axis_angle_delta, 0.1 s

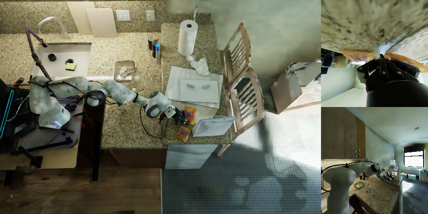R 926 -101 132, 67 -36 -65, 47 88 -1, 0. Camera 691 -721 1641, 3 45 -89, 100 -5 1

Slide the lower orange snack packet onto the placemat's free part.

position: -0.7 -0.4 1.2; rotation: 0.04 0.96 0.29 0.2
